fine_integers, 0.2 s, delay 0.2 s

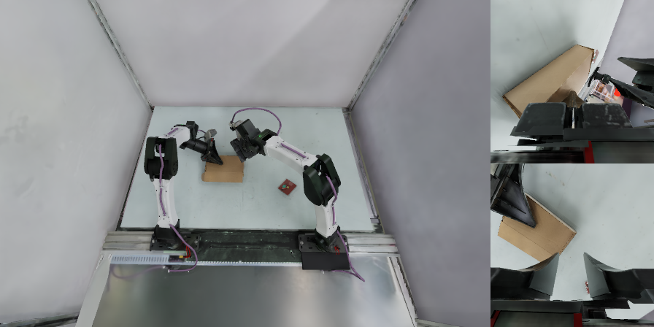R 365 15 126, 46 32 -83, 59 -81 1, 55. L 365 138 62, -7 -83 -56, -1 -56 83, 0. Camera -179 2 985, 50 2 -87, 1 -100 -1
36536,1493,12554,-27102,-8862,-8323,5517,36524,13840,6228,21648,-558,-719,0

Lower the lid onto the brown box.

36737,1659,12154,-27085,-8889,-8261,5452,36517,13940,6021,21653,-595,-647,0
